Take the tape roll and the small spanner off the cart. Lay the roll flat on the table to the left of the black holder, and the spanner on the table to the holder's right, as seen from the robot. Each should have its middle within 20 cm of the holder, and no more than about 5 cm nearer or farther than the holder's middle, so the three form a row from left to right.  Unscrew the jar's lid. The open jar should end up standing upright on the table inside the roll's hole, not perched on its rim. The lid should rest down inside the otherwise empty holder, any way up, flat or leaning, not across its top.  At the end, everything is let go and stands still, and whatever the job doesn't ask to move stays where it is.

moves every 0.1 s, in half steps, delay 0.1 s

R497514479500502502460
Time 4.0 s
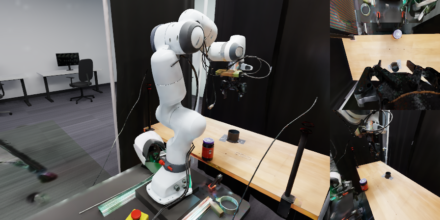C520 R595587521502600496433504574088e507502443

R493526457500502502460
R490540434500504502460
R490544418500504502460
R489546408500504500469
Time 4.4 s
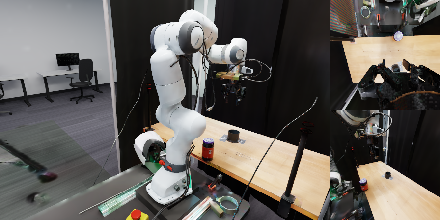C520 R594592517499600494435504576060e506502442

R491530426502502498479
R491530426500500498488
R489532422500500498500
R489540412500502498500
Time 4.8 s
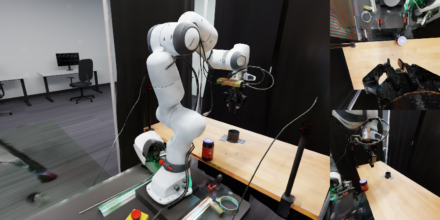C520 R592599506496600494437502577034e503503439

R493532427
R491532424500500498500
R491534422500500498500
R490540414500502498500
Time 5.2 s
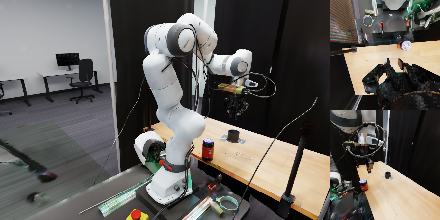C520 R591605496494600493439502579034e500504436

R493532429
R491532426500500498500
R491534422500500498500
R490540414500500498500
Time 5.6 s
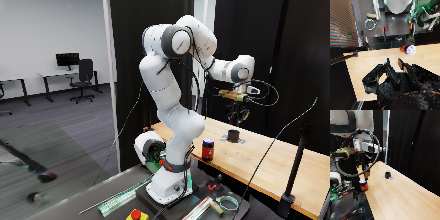C520 R589611486493599493440501580034e497504434

R493532429
R493534429500500498500
R491534424500502498500
R490540414
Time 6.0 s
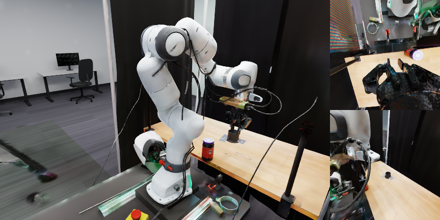C520 R588617476491599493442501581034e494505432

R492532431500502498500
R491534428
R491536426500500498500
R490542416498502498500
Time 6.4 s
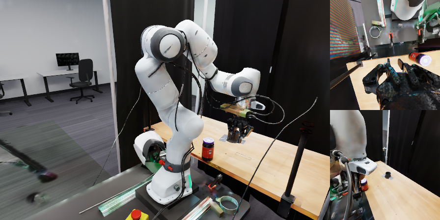C520 R586623466489599492443500583034e493506432

R492532433
R492534431500500498500
R493536427500500500500
R492542416500502500500
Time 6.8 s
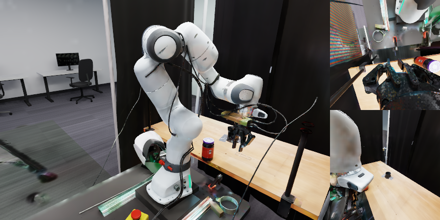C520 R584629456488599491445501584034e492506432

R494534431
R494538431500500500500
R493542427498500502500
R492550416498502502500
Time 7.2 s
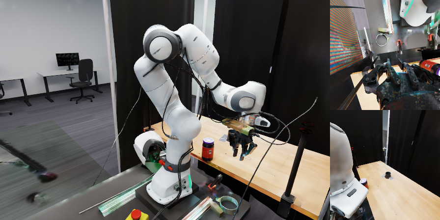C520 R583635446487599492447500585034e492506433

R494540431
R495542429498502502500
R493544425
R492550414498502502500
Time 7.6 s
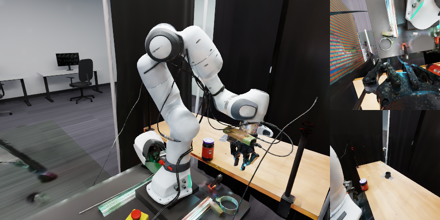C520 R581641436486599491449500586034e496504434

R492542431
R492550433500500504500
R492558433498500504500
R489566426
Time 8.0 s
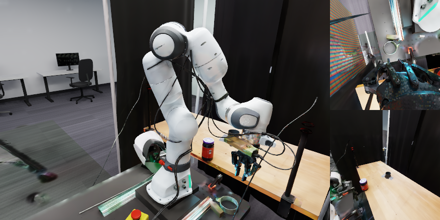C520 R580647427484598492451500587034e503503435

R491554438
R490556448
R493556459
R494556463498498502500
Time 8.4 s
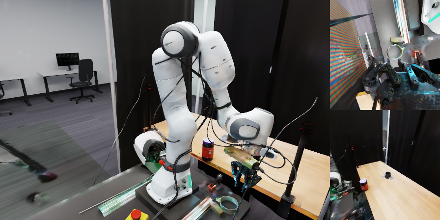C520 R578656420483598491452499588034e514502436

R492552465
R494542469
R497534471
R501528476
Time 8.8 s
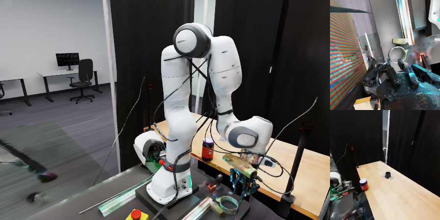C520 R576663418482598491452499588034e524503437

R503524478
R502522480
R502520482
R504520482
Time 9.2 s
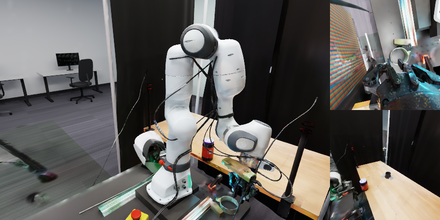C520 R576667417482598490451500587034e530504438

R504516482
R504512484
R506506485
R506502487
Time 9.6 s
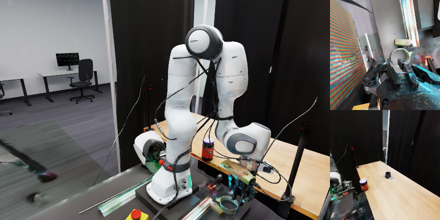C520 R575669416482598490451500587034e534505439

R508500487
R507500489
R507498489
R505500491
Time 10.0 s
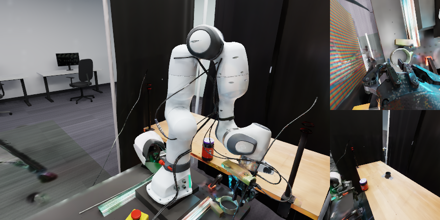C520 R576669416482598490451500587034e535505439

R503500492
hold
hold
hold
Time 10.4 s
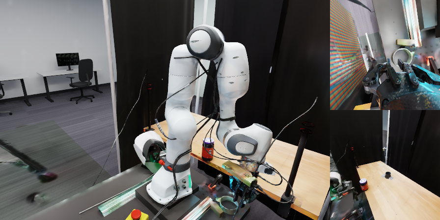C520 R576669414482598490451500587034e535505439

hold
R498514502
R494526501
R492526501
R490530501
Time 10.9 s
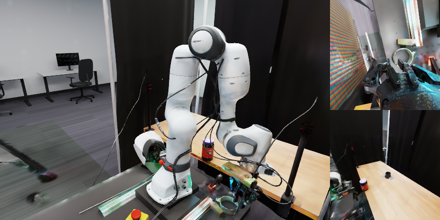C520 R576671414483598490451500587034e537506439

R492530503
R494530503
R496524503
R496522503
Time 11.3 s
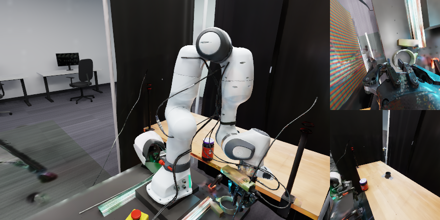C520 R575674414483598490451500587034e543508440

R498520502
R498522502
R498522502
R498516502
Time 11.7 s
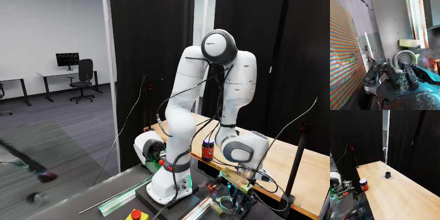C520 R574677413483598490451500587034e548510440

R500512502
R501506504
R503502504
R503500506
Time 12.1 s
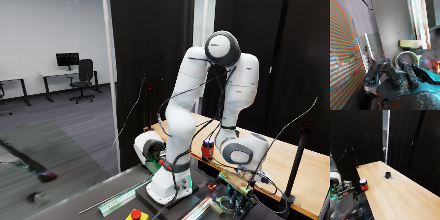C520 R574679413482598490451500587034e550511440

R503500506
R501500506
hold
hold
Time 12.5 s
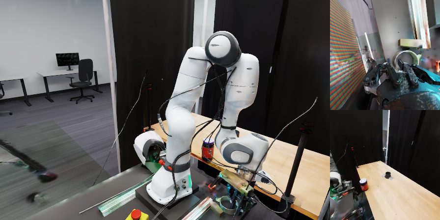C520 R574679414483598490451500587034e551511440

hold
hold
R500500500500502500466
R500500500500502500466
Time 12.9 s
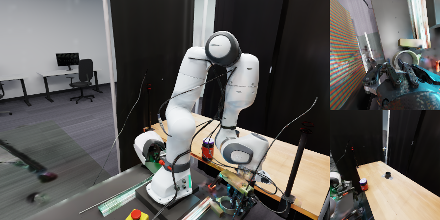C520 R574679414483598490451500587033e551511440

R500500500500502500470
R500500500500500500480
R500500500500500500489
hold
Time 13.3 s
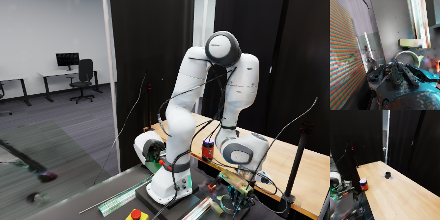C520 R574679414483598490451500587004e550511440

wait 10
R502474502
R504450502
R507404505
R511366511
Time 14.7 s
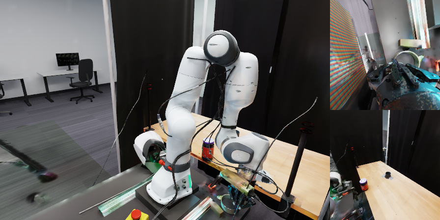C520 R574677413482598490451500587004e546510440

R514338520
R513324526
R510322531503502494497
R508326535503502494497
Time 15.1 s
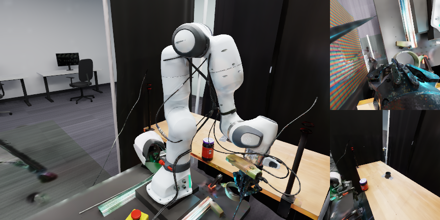C520 R578657413480597489451499587004e519503436

R508354567501502494497
R510382600500504496497
R505428620502506498497
R503462621502506500497
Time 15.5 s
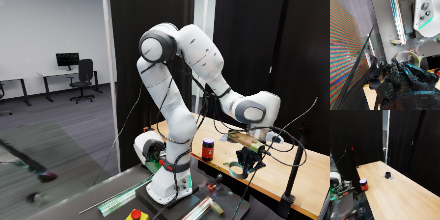C520 R580636421483598490452501588004e493505434

R502486613502508502497
R496498582501506504497
R496502580500506504497
R496502582500508504497
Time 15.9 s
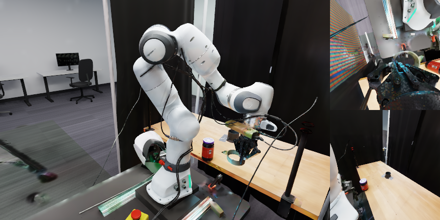C520 R582632436484598491454501589004e491506433

R498504595499508506497
R499504576499506506497
R502504579499506506497
R508502582500506504497
